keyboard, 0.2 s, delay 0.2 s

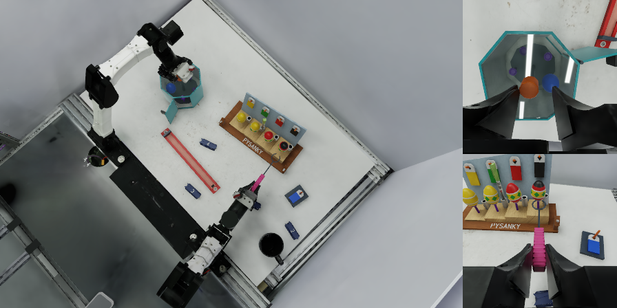R 89 1349 181, 59 6 80, 80 0 -60, 17. L -213 1315 609, 38 86 -33, -63 -2 -77, 51. Camera 1487, 0 98 22, 100 0 0

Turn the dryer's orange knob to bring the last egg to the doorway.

R> a1 s1 x17 L> a16 f6 s23 q2 x45
